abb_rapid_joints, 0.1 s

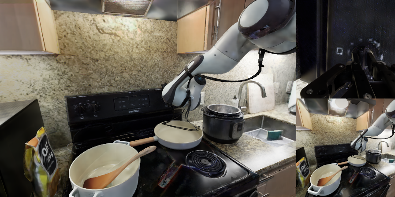R joints -30 39 30 -112 15 211 57, 788 -103 210, 86 -8 -50, 50 2 86, 19. Camera 11 438 464, 86 -44 -26, -46 -89 -3
MoveAbsJ [-30.1,39.3,29.7,-112.3,15.3,211.2,57.0], vmax, fine, tool0;
g_MoveTo 19.2;

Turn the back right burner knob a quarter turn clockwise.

MoveAbsJ [-31.0,38.4,30.4,-113.9,15.3,212.2,57.3], vmax, fine, tool0;
g_MoveTo 44.3;
